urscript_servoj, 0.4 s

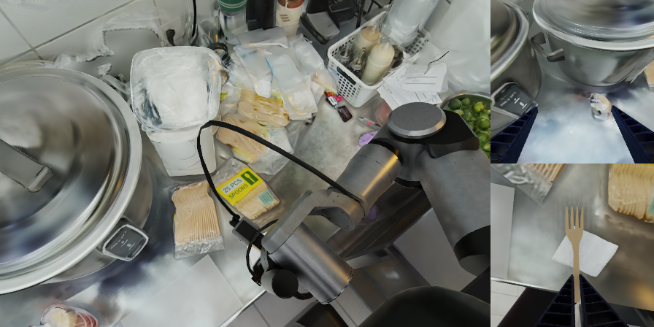R joints -61 -48 71 -137 -53 93 -4, 227 -95 34, 18 5 -98, 25 -97 0, 10. L joints 45 67 57 -122 109 50 119, 348 418 261, 76 -31 -57, -38 -92 -1, 103. Camera 200 0 775, 31 -24 -92, -61 -80 0
servoj([-1.0728, -0.8302, 1.2415, -2.3902, -0.9251, 1.6225, -0.0743]) # right
rq_move(231) # right
servoj([0.7838, 1.1682, 1.0003, -2.1211, 1.8991, 0.8673, 2.0712]) # left
rq_move(0) # left

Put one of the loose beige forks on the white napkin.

servoj([-1.1034, -0.8330, 1.3050, -2.3659, -0.9110, 1.5712, -0.0568]) # right
rq_move(245) # right
